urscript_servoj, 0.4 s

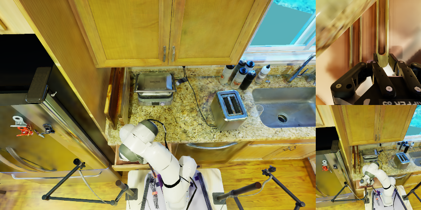R joints 58 37 -12 -141 -76 168 -12, 263 -258 -131, -22 -22 -95, -72 70 0, 24. Camera 126 175 1414, -1 -51 -86, -100 3 0
servoj([1.0208, 0.6378, -0.2042, -2.4663, -1.3212, 2.9288, -0.2113])
rq_move(182)

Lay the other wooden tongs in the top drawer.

servoj([1.0260, 0.6364, -0.2122, -2.4688, -1.3283, 2.9181, -0.1929])
rq_move(144)
